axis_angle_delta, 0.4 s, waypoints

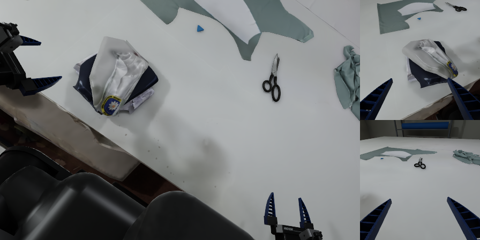R 340 -410 152, 89 37 -26, 38 -92 0, 102. L 238 410 253, 73 -33 -60, -40 -92 2, 102. Camera 117 92 862, 31 -8 -95, 53 -81 24

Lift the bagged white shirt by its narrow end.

left position: 1.4 -1.5 -0.9; rotation: 0.81 0.25 -0.53 17.2
